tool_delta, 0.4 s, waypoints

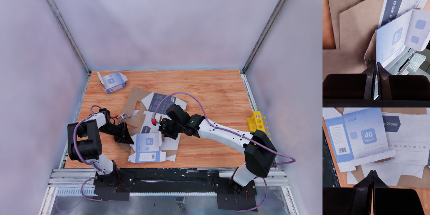R 3 836 357, -65 75 14, 22 1 98, 0. L -183 914 351, 72 70 1, 70 -72 3, 2. Camera 953, -2 85 53, 100 2 0

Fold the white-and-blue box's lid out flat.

R527496552500500500500 L512504500500500500498
